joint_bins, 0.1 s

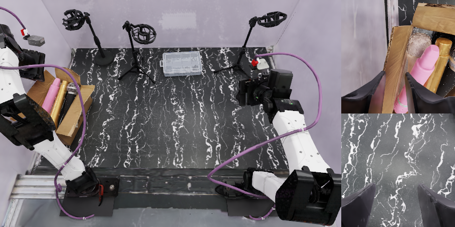R joints -6 65 48 -21 -17 -12, 331 -295 171, 78 21 -59, 25 -97 -1, 59. L joints 30 108 113 -66 6 34, 379 525 217, 47 15 -87, -4 -98 -20, 28. Camera -131 -17 834, 49 2 -87, 1 -100 -2

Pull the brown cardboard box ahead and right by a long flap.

128 128 128 128 128 128 177 132 129 131 121 130 136 82
